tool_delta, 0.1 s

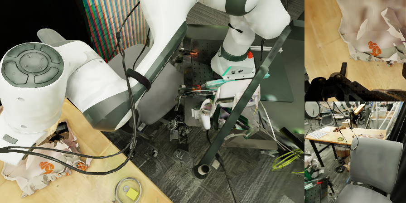R -300 509 125, -44 89 -9, 81 44 39, 87. Camera 686, 1 89 46, 100 -1 0

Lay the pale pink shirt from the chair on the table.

R504504492499500497501
